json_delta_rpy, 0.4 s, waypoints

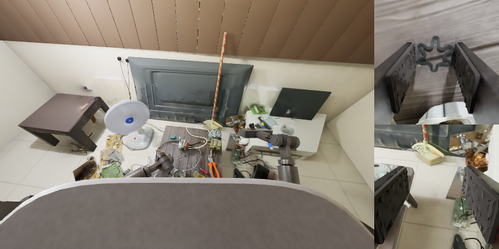R 599 -419 260, 71 2 -70, 2 -100 -1, 43. L 355 140 12, -1 0 -100, 93 -37 -1, 32. Base. Camera 60 -4 998, 62 0 -78, 0 -100 0

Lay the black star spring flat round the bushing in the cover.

{"right": {"position": {"x": -0.1, "y": 0.2, "z": -0.3}, "grip": 0.44}, "left": {"position": {"x": -0.6, "y": 1.8, "z": 2.4}, "rotation": {"roll": 0.2, "pitch": 0.1, "yaw": 0.0}, "grip": 0.30}}
